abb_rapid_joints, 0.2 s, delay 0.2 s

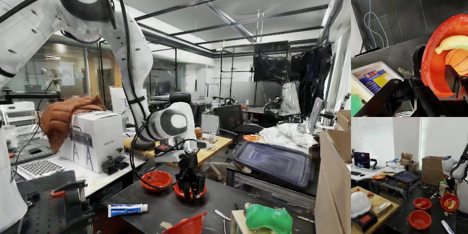R joints 10 39 -22 -123 -22 154 9, 510 -175 177, -14 -38 -92, -5 93 -37, 40. Camera 168 -564 577, 56 80 -20, 82 -57 0
MoveAbsJ [10.1,39.2,-22.2,-122.6,-21.5,154.4,9.0], vmax, fine, tool0;
g_MoveTo 39.5;

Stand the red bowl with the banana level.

MoveAbsJ [10.0,40.9,-22.4,-120.7,-22.2,155.0,9.7], vmax, fine, tool0;
g_MoveTo 40.4;
